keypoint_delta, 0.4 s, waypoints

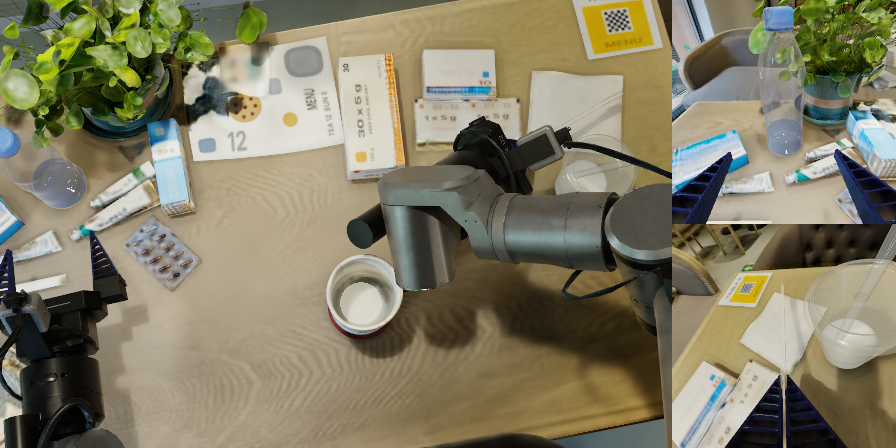R 251 969 316, 63 57 53, 48 25 -84, 5. L -357 942 177, -23 17 96, 97 1 23, 103. Camera 1040, 0 98 21, 100 0 0

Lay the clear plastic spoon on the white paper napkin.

R501505503505499494500497502 L500500500504500501496500499
